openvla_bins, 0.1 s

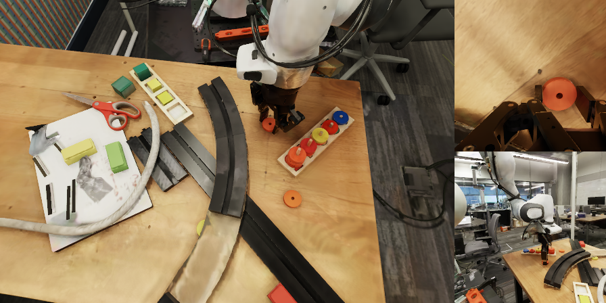R 102 -67 620, 0 45 89, 64 68 -34, 36. Camera 535, 0 -45 -89

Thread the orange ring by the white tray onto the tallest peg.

128 126 125 128 128 128 0
